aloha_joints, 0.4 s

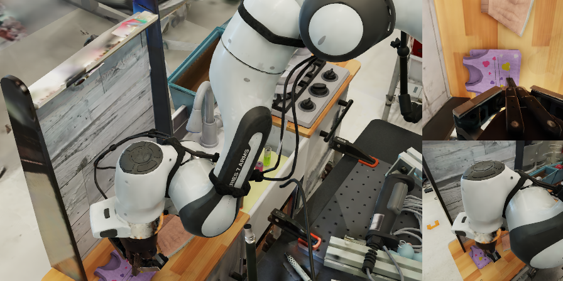R joints 14 62 15 -97 -47 159 -32, 549 333 45, 13 2 -99, -99 -11 -13, 0. Camera -5 795 1050, 45 -58 -68, -79 -62 0
[0.246, 1.088, 0.263, -1.686, -0.824, 2.783, -0.550, 0.00]

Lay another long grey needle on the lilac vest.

[0.239, 1.134, 0.272, -1.631, -0.824, 2.751, -0.593, 0.00]
